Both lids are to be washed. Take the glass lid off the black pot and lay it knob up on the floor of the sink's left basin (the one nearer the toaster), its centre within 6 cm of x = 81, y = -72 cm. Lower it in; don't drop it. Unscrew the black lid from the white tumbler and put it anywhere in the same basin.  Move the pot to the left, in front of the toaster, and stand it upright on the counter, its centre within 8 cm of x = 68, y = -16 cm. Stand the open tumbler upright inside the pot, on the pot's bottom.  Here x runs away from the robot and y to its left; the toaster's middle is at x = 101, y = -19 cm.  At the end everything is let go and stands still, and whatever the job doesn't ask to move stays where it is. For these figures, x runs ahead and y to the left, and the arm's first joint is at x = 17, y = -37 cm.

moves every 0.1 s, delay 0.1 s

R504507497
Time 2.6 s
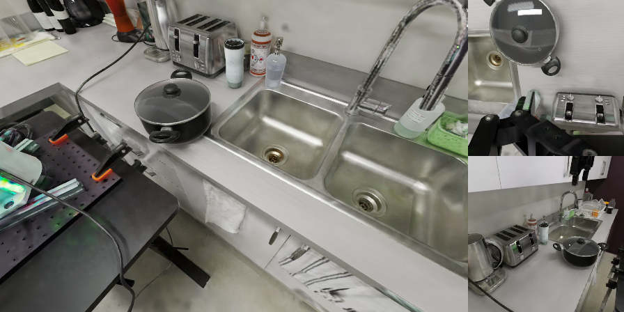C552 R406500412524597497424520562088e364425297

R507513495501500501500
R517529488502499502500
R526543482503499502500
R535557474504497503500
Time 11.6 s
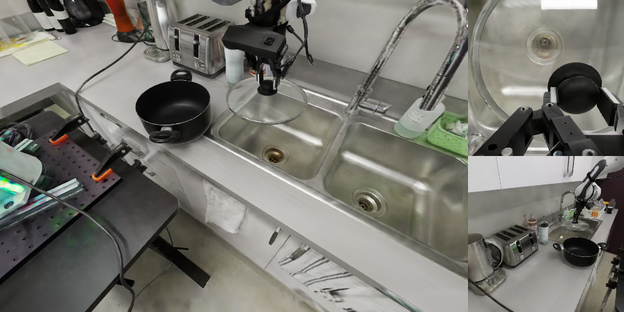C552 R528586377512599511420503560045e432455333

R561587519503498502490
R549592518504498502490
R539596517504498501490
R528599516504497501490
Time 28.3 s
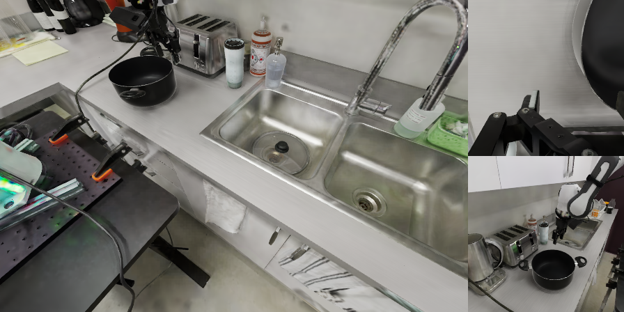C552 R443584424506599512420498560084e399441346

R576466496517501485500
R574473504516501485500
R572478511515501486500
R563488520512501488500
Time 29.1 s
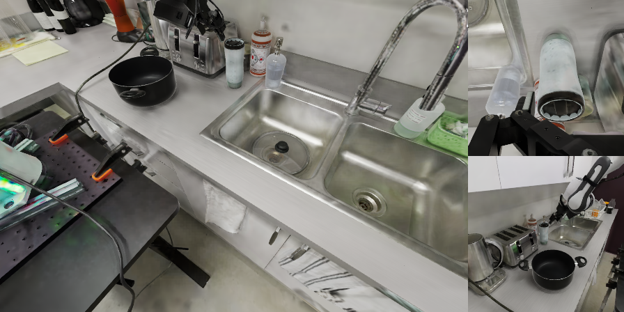C552 R484571433532586539424499565088e410444344

R525503517503499496500
R517501510501499497500
R511499506500498498500
R507498503500498498500
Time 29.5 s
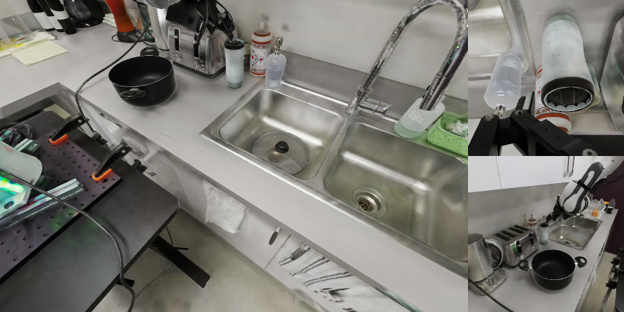C552 R489572437534584541425498566088e414449347

R505498501499498498500
R504498499499498498500
R504498499499498498500
R503499499
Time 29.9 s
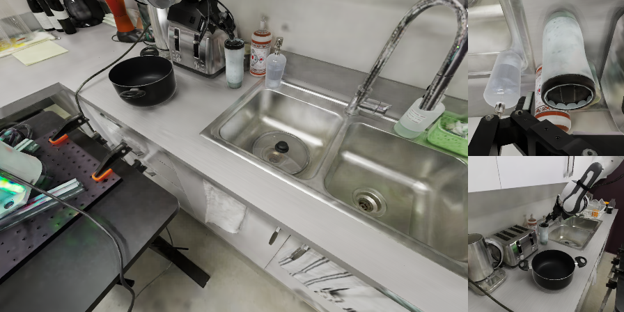C552 R490572437535584542424499566088e414449348

R502499499
hold
hold
hold
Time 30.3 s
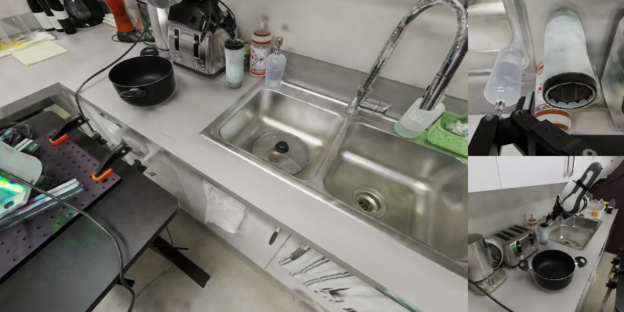C552 R490572437535584542424500565088e414449348

hold
R503504503
R504508506
R509518513
R513527520
R518534525
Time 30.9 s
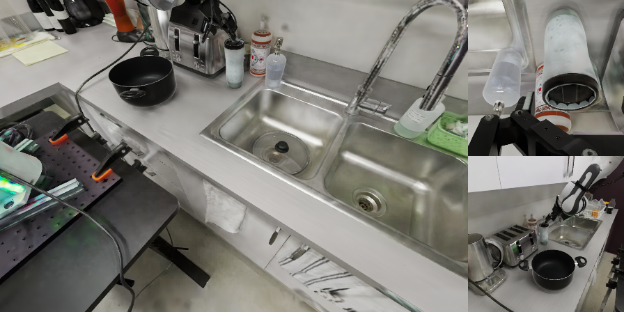C552 R492575439535584541424500565088e416453350

R522538527
R522535526
R521531523
R516522519
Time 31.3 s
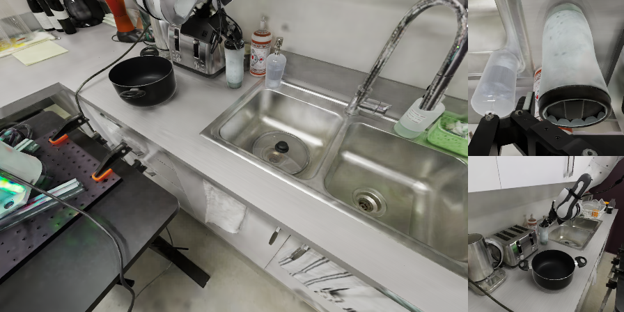C552 R497585445535584542424500565088e420461356

R512515514
R508508509
R505503506
R503501503
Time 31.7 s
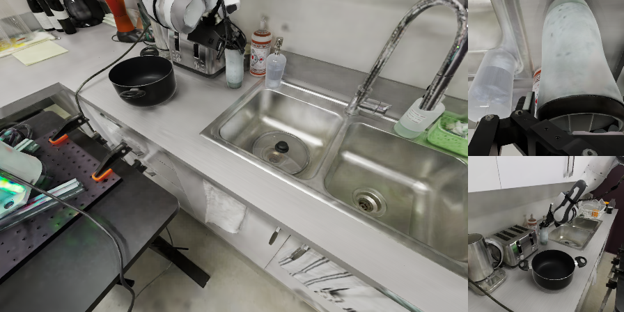C552 R500589449536583542424500565088e422467358

R502500501
hold
hold
hold
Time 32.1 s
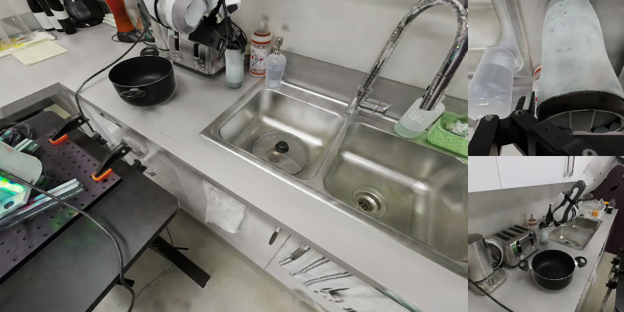C552 R500588449536583542424500565088e422467358

hold
R499501500499500501460
R499500500500500501460
R499500500500500500460
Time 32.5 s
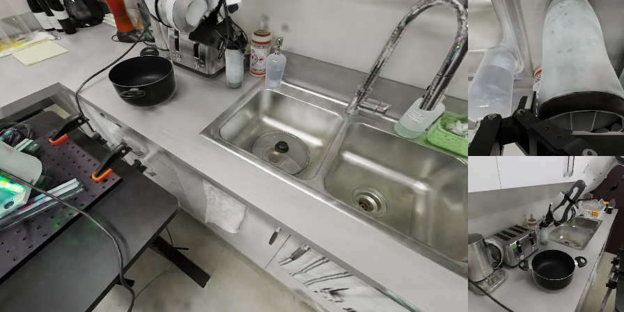C552 R500589449535584541424500565080e422467358

R499500500500500500460
R498495498500500500460
R496489497500500500460
R491482490
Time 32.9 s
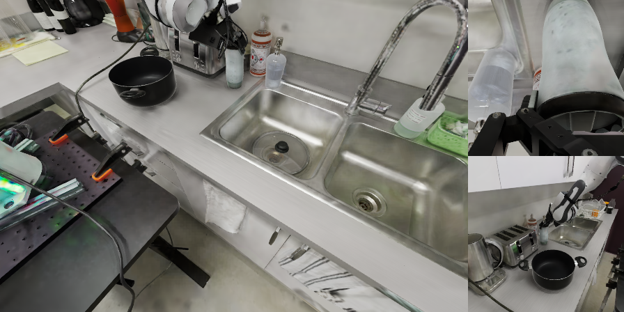C552 R500588449535584541424500565080e422467358

R486475484
R483473480
R482473479
R485477482
R488482486
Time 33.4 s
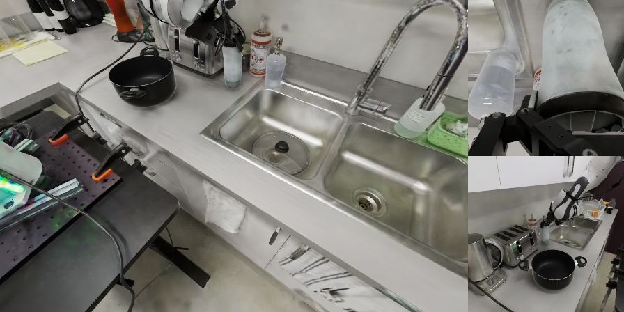C552 R498585446535584541424500565080e420463357

R491485490
R493487492
R495488494
R496489495
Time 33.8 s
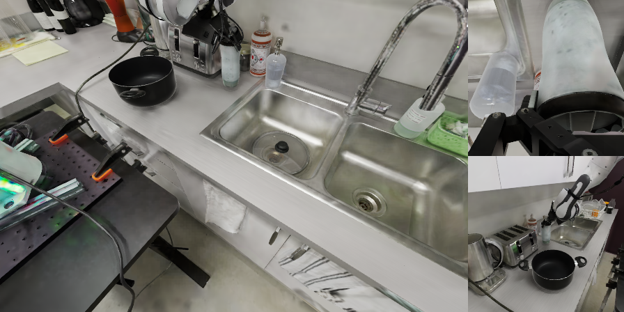C552 R496584444534585541424500565080e419461355

R497492496
R498495498
hold
hold
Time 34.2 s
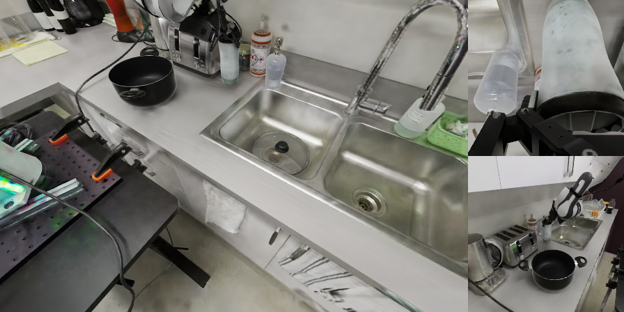C552 R495581443535584541424500565080e418458354

R501502501
R501502502
R501502502
R501502502
R501502502
R501502502
R501502502
R501502502
R501502502
R501502502
R502501502
R502500502
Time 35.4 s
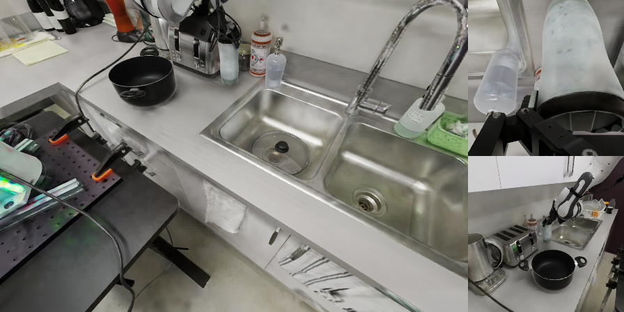C552 R495581443535584541424500565080e418458354

R502500502
R502499502
R501500501
hold
hold
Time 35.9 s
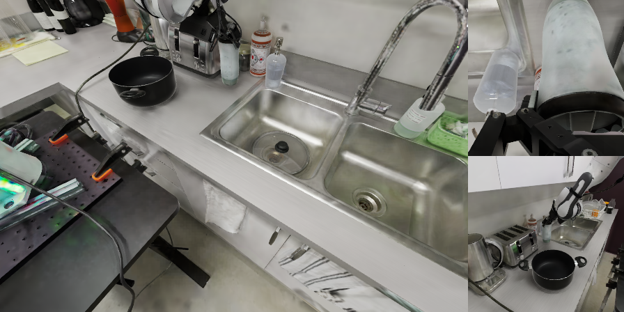C552 R495581443536584542424500565080e418457353

R495496497
R490491493
R477478484500498501490
R463467475
R448453463499497501490
R437443453499496501490
R424442452498494501490
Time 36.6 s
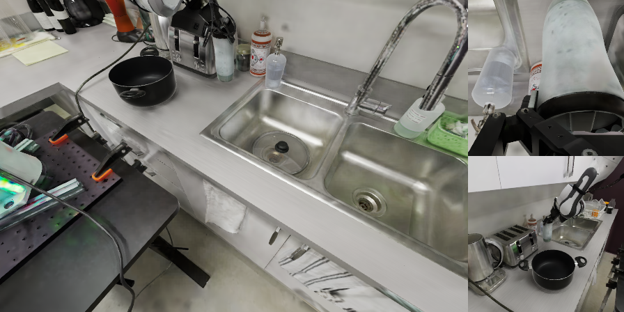C552 R487572440535583544422500563080e412450349

R415445452498493501490
R407455462498490501490
R403465471498488501490
R403477481498486501490
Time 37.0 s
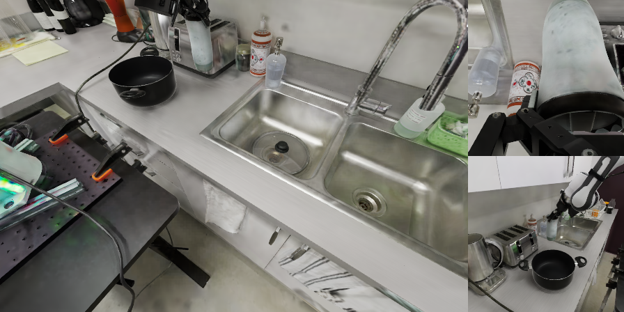C552 R463559434530583546416500555080e400436338

R405485489499485500490
R407489495499484500490
R410491498499484500490
R411492500499484500490
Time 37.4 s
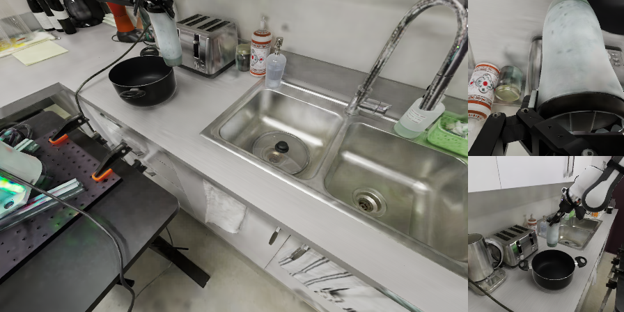C552 R435556437522584550408500540080e389431333

R413493501500484500490
R429514499500486500490
R446536496500489500490
R472555492500494500490
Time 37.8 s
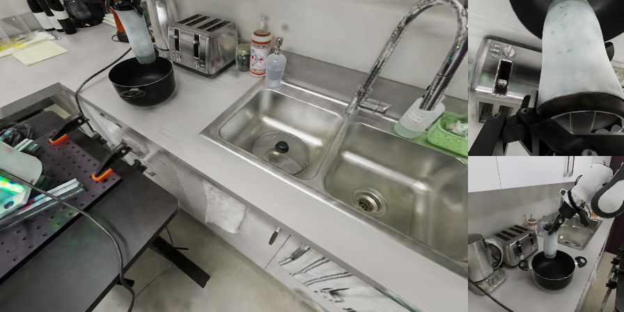C552 R410558440513584553403500524080e385431335

R490568493
R499568495
R501563498
R499550503
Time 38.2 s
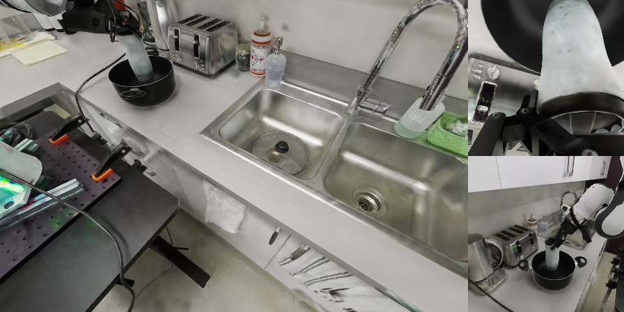C552 R408574437513584553403501522080e388437345

R498540505e509530535
R498527506e505522524
R499519504
R498509503
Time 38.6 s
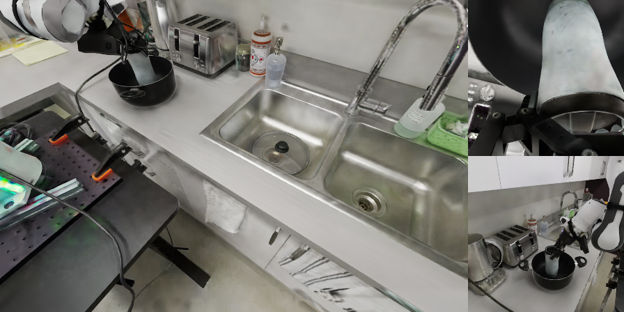C552 R409588438513584552402502521080e391446356

R497503502
R496503499
R496504498
R496504497
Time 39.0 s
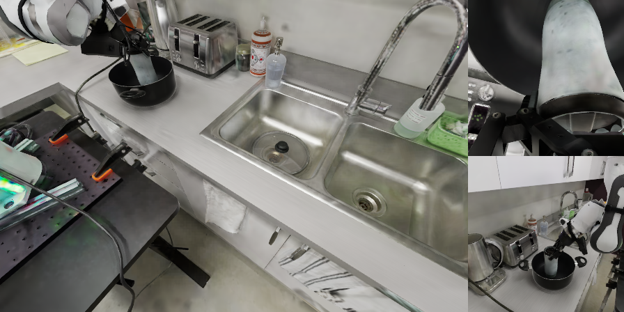C552 R409588439513583553402502521080e392448358

R496503497
R496503497
R496503497
R496503497
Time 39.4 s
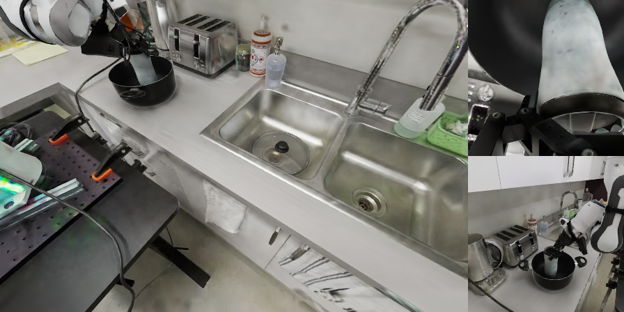C552 R409588439513583554402501522080e391448358

R497503497
R497503497
R498503496
R498503496
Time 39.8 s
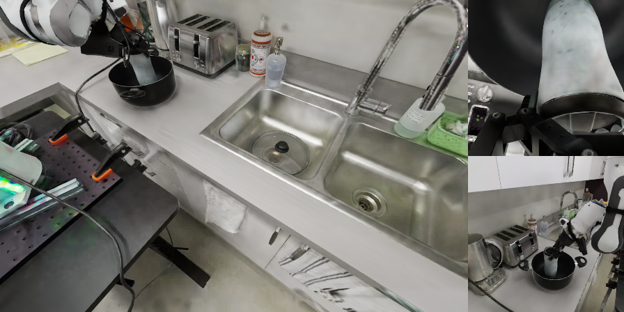C552 R408588439512583554402500522080e391448358

R498503496499500500514
R498503496499500500508
R498501496495500501508
R500498497492500502500
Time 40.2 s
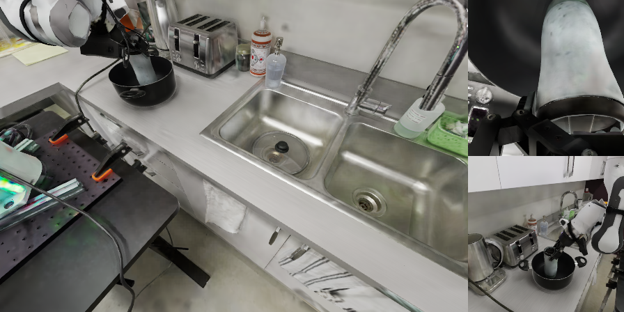C552 R407590438512584553402500522088e391448358

R504489500485501503500
R507481503479501504500
R507472505474501505500
R506466505472501506500
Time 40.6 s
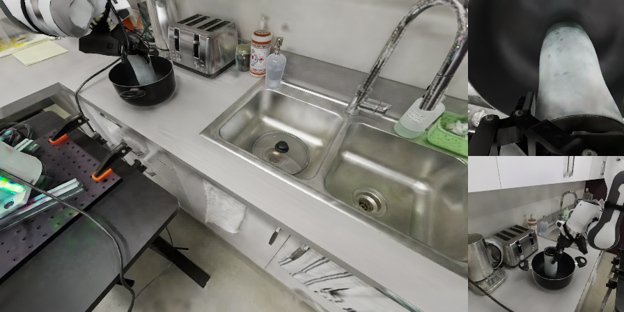C552 R407592436508592537402500522088e389445356

R503466505473501506500
R502469504475502506500
R502476505481502505500
R503483505486501504500
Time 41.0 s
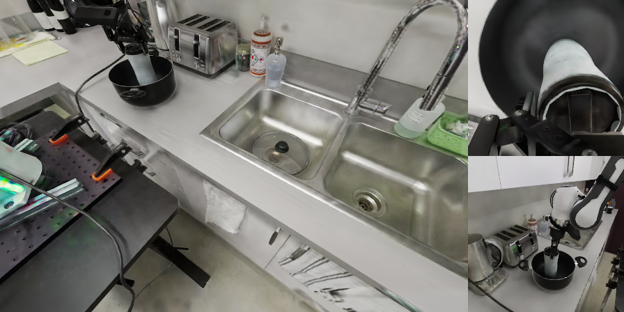C552 R407585435502600506403501523088e385440351

R504488506492500502500
R504492506496500501500
R503494506
R502494506
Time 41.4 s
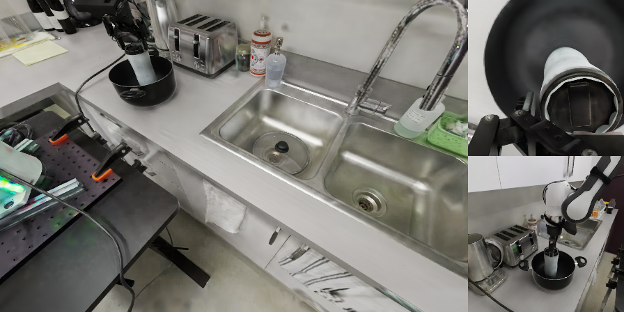C552 R408584435501600500403501523088e385440351

R502492507
R502492506
R502494504
R501497502
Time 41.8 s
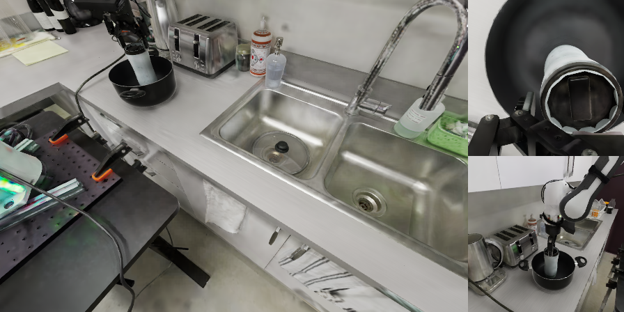C552 R408582436500600500403500523088e385441351

hold
hold
hold
R498500499500500500460
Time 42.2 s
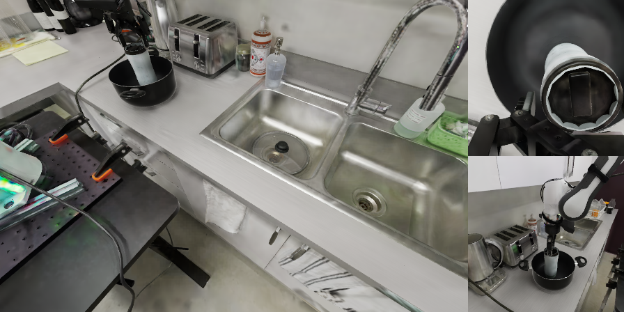C552 R408582437500600500403500523088e385441351

R497500499500500500460
R497506497499500501460
R497511494499500501460
R498511494499500501460
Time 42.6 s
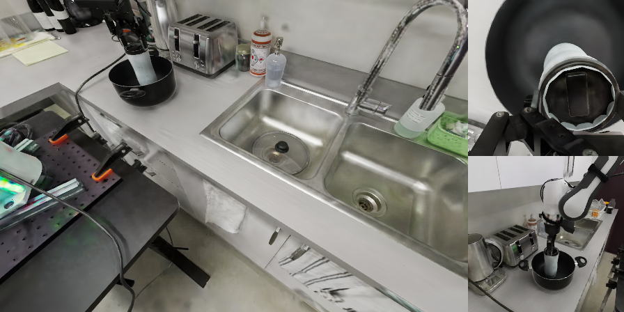C552 R408582437500600500403501523076e385441351

R498511494499500501460
R498511494499492501490
R498511494499484501490
R497511494499468501490
